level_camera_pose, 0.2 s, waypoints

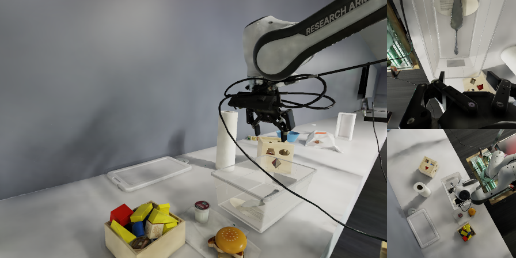R 257 137 598, 30 92 24, -60 -1 80, 87. Camera 359, 1 19 98, 100 -3 0
R564534400530592524440499580087

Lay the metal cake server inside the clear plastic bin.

R564534399529593522439500579087
